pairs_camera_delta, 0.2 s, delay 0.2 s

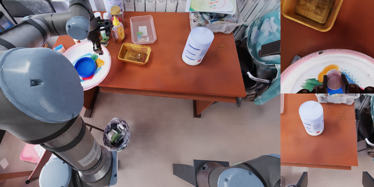R 398 -117 426, 7 -7 99, 100 2 -7, 87. L -224 -238 809, 4 41 91, 16 90 -42, 26. Camera 770, -4 -41 -91

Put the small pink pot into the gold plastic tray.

L: position x=+137 y=-42 z=+41 rotation rx=-0.6 ry=-6.9 rz=-15.2 grip=-26
